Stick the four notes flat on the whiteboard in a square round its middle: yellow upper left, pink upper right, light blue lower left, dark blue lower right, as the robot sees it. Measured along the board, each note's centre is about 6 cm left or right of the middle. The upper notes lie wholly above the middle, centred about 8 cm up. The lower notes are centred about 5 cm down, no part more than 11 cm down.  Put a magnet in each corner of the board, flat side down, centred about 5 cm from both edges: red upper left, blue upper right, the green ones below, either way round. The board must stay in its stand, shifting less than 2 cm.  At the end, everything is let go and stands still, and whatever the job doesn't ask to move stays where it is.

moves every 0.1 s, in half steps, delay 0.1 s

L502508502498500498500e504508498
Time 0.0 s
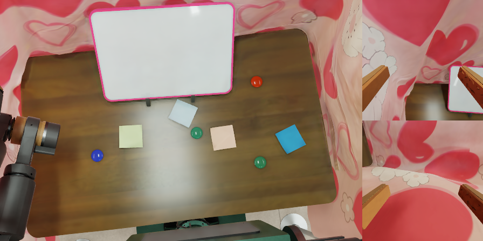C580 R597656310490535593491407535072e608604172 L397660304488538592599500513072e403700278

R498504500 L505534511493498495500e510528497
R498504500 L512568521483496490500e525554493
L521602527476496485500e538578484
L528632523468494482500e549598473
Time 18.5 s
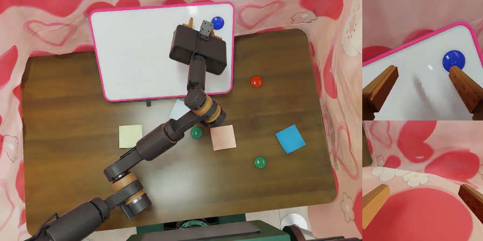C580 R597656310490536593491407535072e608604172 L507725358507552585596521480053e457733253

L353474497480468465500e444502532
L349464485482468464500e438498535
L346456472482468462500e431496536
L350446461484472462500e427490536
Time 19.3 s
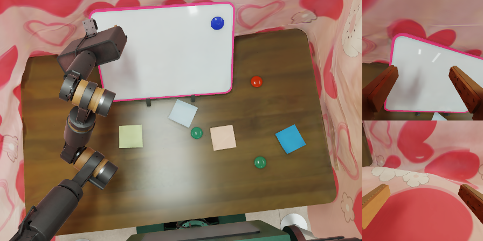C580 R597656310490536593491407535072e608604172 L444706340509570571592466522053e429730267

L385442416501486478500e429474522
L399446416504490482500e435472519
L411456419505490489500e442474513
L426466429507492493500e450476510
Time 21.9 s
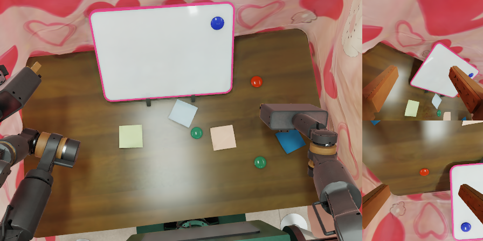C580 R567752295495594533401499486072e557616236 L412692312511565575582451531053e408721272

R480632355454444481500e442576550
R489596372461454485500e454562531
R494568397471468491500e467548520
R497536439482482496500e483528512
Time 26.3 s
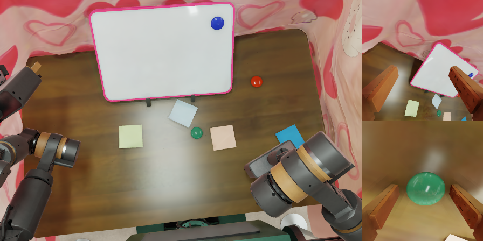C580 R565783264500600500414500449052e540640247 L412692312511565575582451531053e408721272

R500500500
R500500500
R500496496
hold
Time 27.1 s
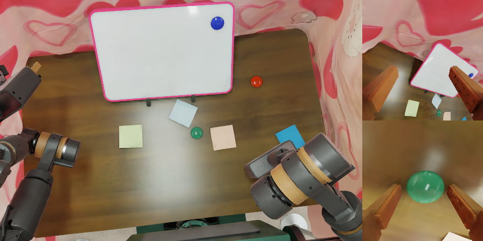C580 R564782264500600500414500449040e540640247 L412692312511565575582451531053e408721272

R500500500500500500495
hold
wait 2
R500486500
R500470500
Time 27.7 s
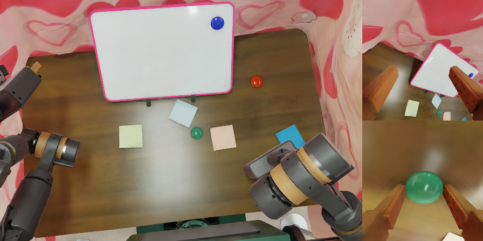C580 R565781264500600500414500449038e544636248 L412692312511565575582451531053e408721272

R479446524
R466436532498500500500
R466452532
R480480518
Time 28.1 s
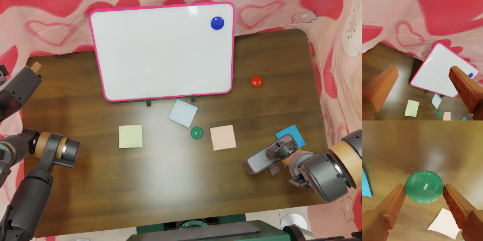C580 R560771269501600498414500449038e558624254 L412692312511565575582451531053e408721272

R497496506e498498496
Re489500489
hold
hold
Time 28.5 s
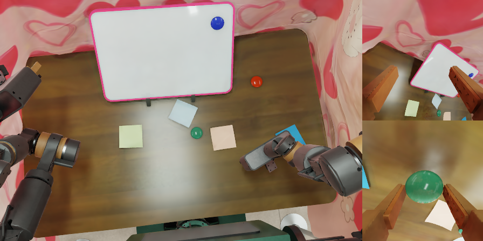C580 R559770269500600499414499448038e562622256 L412692312511565575582451531053e408721272

hold
R496504520506498499500e507502513
R480510572521490494500e496514518
R457512628535480490500e474530513
R433508663546476487500e460542512
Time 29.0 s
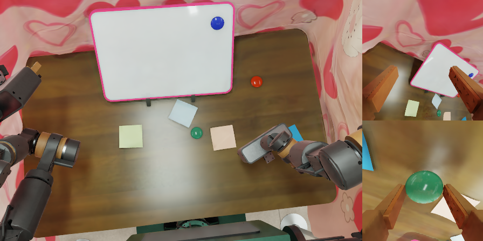C580 R556772286505599515418512443038e560626259 L412692312511565575582451531053e408721272

R410496673550476488500e453550509
R395480659548478487500e457550507
R395472629541484491500e463546506
R411474588533490496500e470538503
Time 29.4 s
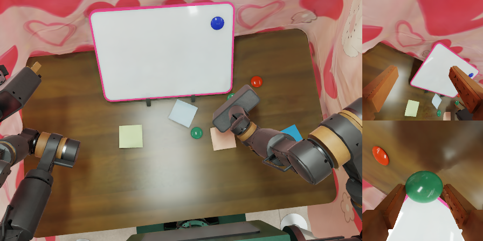C580 R535768321509586550431541441038e552634260 L412692312511565575582451531053e408721272

R446480550520496498500e482522500
R478494516506498499500e492508499
R494500501
hold
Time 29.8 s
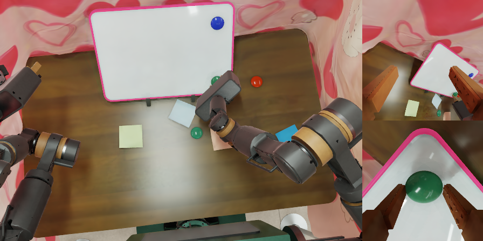C580 R528765327508581558433547443038e549638261 L412692312511565575582451531053e408721272

hold
hold
R500502500
R502504502
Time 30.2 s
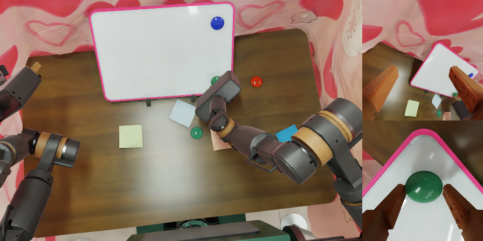C580 R528766327508581558433547443037e549639261 L412692312511565575582451531053e408721272

R502504504
R502504502
R500504502
R500500500
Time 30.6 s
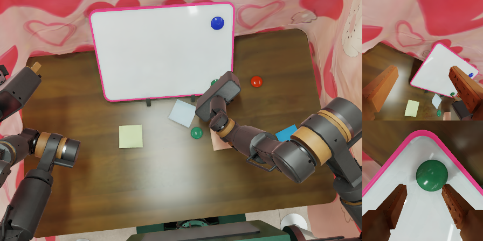C580 R528767327508582557432547443036e549639261 L412692312511565575582451531053e408721272

R500500500
hold
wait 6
R500502498501506508516
R500504496502510514516
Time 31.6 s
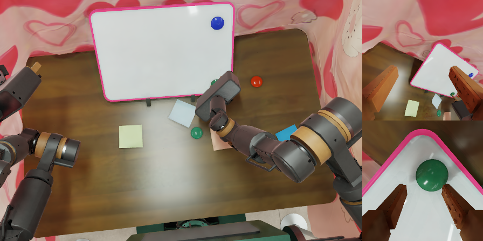C580 R528767327507582557430545445044e548639261 L412692312511565575582451531053e408721272

R502502496503510512508
R502502496503510510500
R502502496503510510500
R502502496501510512500
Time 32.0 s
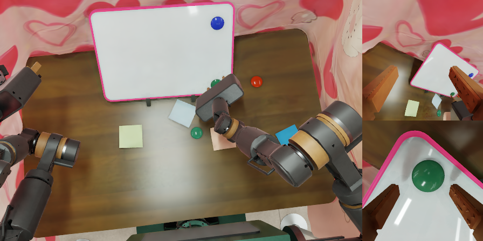C580 R528768326504581559422539451052e549639260 L412692312511565575582451531053e408721272

R502504496500510514500
R502504496502510514500
R502502496501506508500
R502502496501506508500
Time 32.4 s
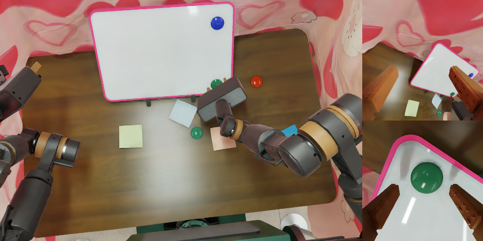C580 R529768325501580560416533457052e552638264 L412692312511565575582451531053e408721272

R500504496501510510500
R500506496501512512500
R500504496502510514500
R502502496501506508500
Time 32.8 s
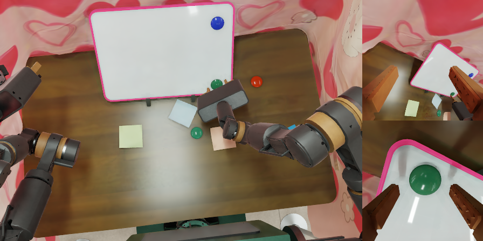C580 R529768325498579561410525464052e555639267 L412692312511565575582451531053e408721272

hold
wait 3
R500502500
R500504502
R498506502
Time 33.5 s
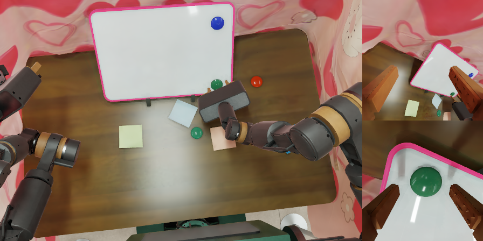C580 R529769324498579561410524465052e557639270 L412692312511565575582451531053e408721272

R500506500
R500506502
R500506502
R500504502
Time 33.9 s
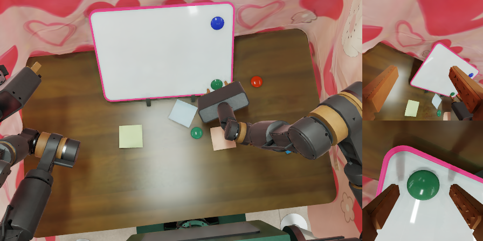C580 R529770324497579561410524465052e556640270 L412692312511565575582451531053e408721272

R500504502
R500504502
R500502502
R502502502
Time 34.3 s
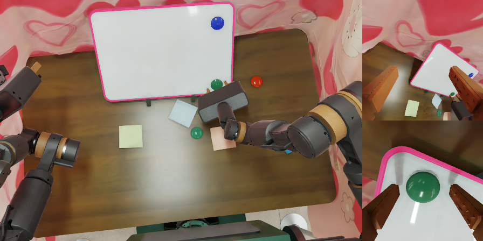C580 R529771325497579561409524465052e556641271 L412692312511565575582451531053e408721272

R502502502
R500502502
R500502502
R500502502
R500502502
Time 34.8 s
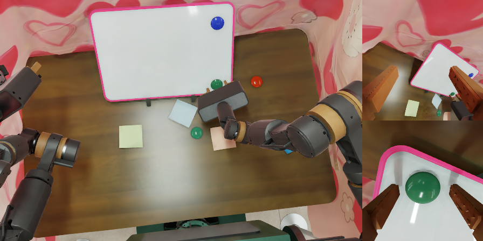C580 R529771325497579561410524465052e556641271 L412692312511565575582451531053e408721272

R500502502
hold
R500502502
hold
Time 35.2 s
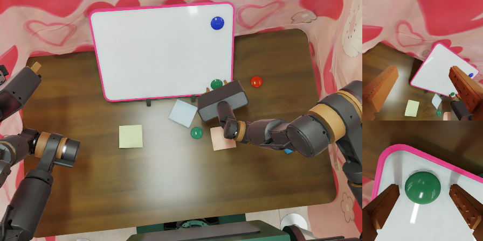C580 R528771326497579561410524465052e556642271 L412692312511565575582451531053e408721272

R500502502
R502502502
R502502502
R500502502
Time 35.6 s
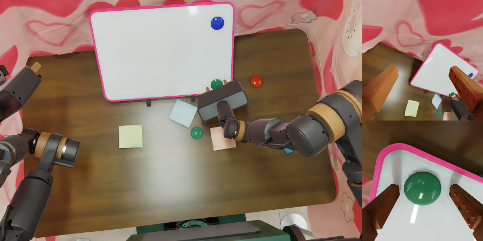C580 R528772326497579561410524465052e556642271 L412692312511565575582451531053e408721272

R500502502
R500504502
hold
hold
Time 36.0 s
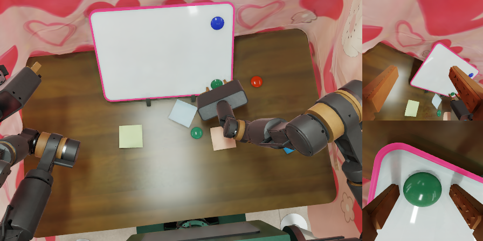C580 R528772326497579561410524465052e556642272 L412692312511565575582451531053e408721272

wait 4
R500500500500500500494
R500498498500500500494
R500498498500500500486
R500500500500500500488
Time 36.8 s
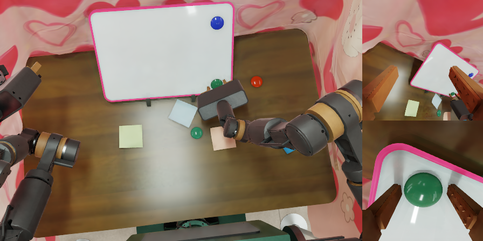C580 R529772327498579561410524465041e556643272 L412692312511565575582451531053e408721272

R500500500500500500494
hold
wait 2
R500496504500500500507
R501492506
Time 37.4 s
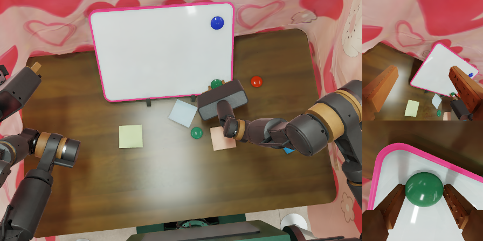C580 R528772327497579561410524465038e556642271 L412692312511565575582451531053e408721272

R501488510
R502488514
R501492510
R500498504
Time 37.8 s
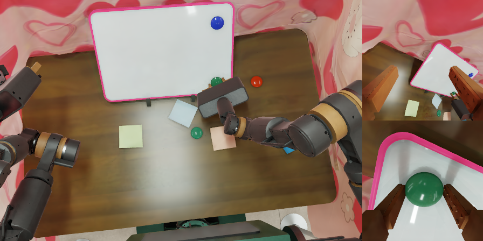C580 R528770328497579561410524464038e557641271 L412692312511565575582451531053e408721272

hold
hold
hold
R500500500500500500514
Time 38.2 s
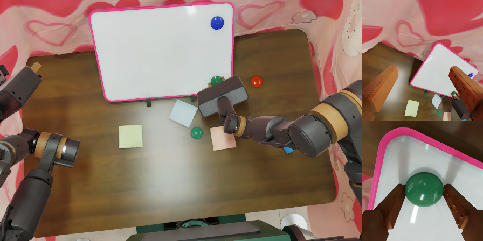C580 R528770329497579561410524464038e557641271 L412692312511565575582451531053e408721272

R500500500500500500514
R500500500500500500507
hold
hold
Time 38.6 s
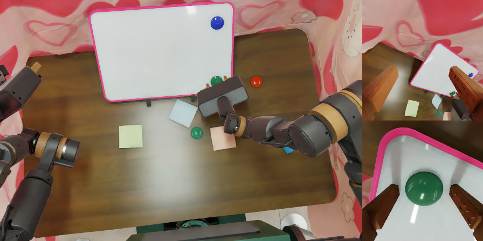C580 R528770329497579561410524464052e557640270 L412692312511565575582451531053e408721272

hold
R501490492
R502480486
R503460474
R504442462
R503462478
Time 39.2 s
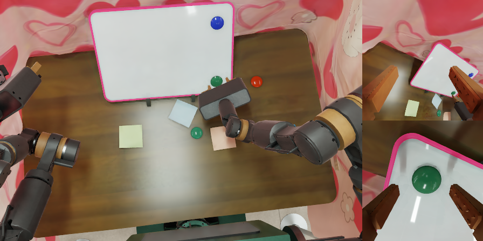C580 R529762323498579561410524465052e557635267 L412692312511565575582451531053e408721272

R498490496
hold
hold
hold
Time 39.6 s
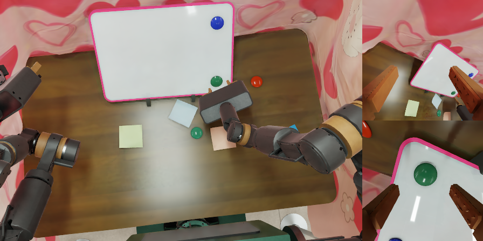C580 R529761322497579561410524465052e558632264 L412692312511565575582451531053e408721272

R494502499498498500500e500500500
R479508494494492503500e496502500
R459518485489486505500e490506497
R446524478485482504500e485510494
R433528466481476504500e483512492
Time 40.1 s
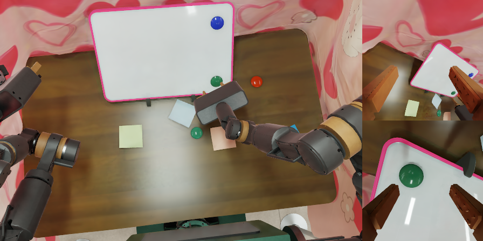C580 R521764319489584553413518454052e556633263 L412692312511565575582451531053e408721272

R435532456478472501500e481514492
R442534445472470499500e479514492
R455532440470470495500e479514490
R469530436473470489500e477516489
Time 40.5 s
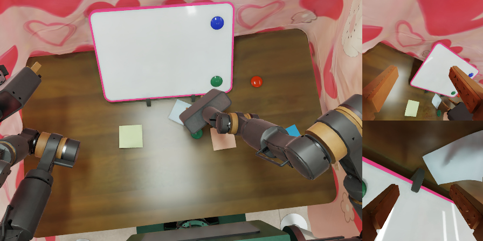C580 R509771307481593531426507433052e552636261 L412692312511565575582451531053e408721272

R485524438476470485500e477516487
R501520442476472483500e479514490
R512514449478476481500e481514490
R519508460482482480500e483514490
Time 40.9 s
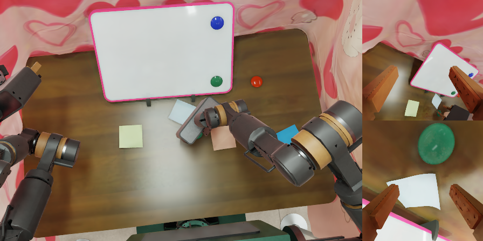C580 R508776293489599509442501418052e548639259 L412692312511565575582451531053e408721272

R522504470486486482500e487512492
R519502478489488487500e491508495
R511500489495494491500e494506497
R502500496e498502500
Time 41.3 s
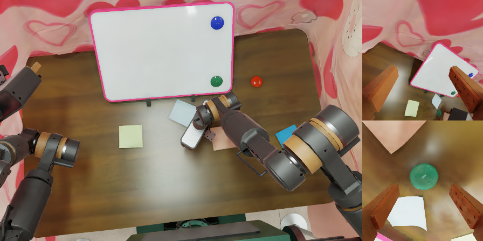C580 R512776288500600500450500414052e546640258 L412692312511565575582451531053e408721272

hold
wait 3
R500502500
R500504500
R500506500
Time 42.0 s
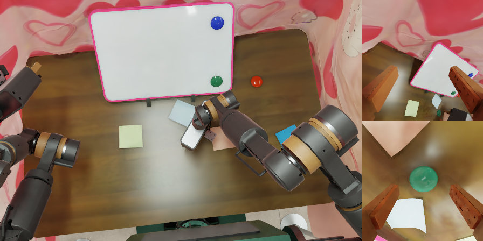C580 R513777288500600500450500414052e545641258 L412692312511565575582451531053e408721272

R500506502
R500506502
R500506500e489506491
R500506500e489506489
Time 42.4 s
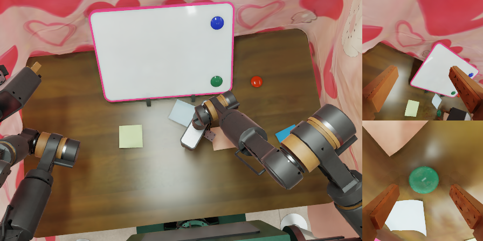C580 R512778289500600500450500414052e545642258 L412692312511565575582451531053e408721272

R502506500
R502506500
R500506500
R500506500
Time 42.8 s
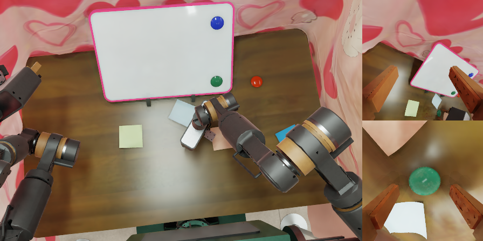C580 R513779289500600500450500414052e544643257 L412692312511565575582451531053e408721272

hold
R500504500
R500506500
R500504500
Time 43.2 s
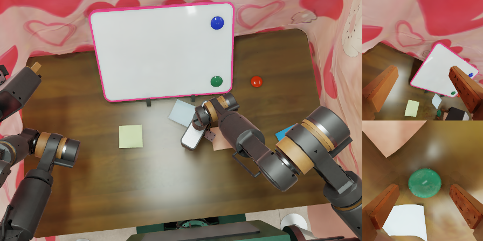C580 R513780289500600500450500414052e544644258 L412692312511565575582451531053e408721272

R500504500
R500506500
R500504500
R500502500e493504491
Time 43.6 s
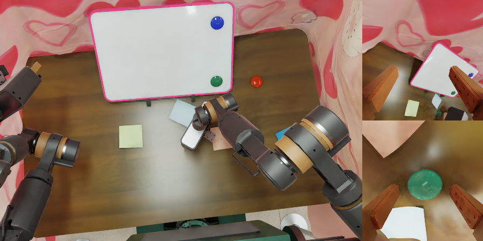C580 R513781289500600500450500414052e543644258 L412692312511565575582451531053e408721272

R502504500e493504491
R502504500
R500504498
hold
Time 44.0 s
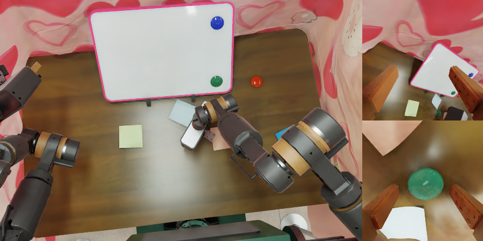C580 R512782289500600500450500414052e542645257 L412692312511565575582451531053e408721272

R500504500
hold
R500502500
R500504500
hold
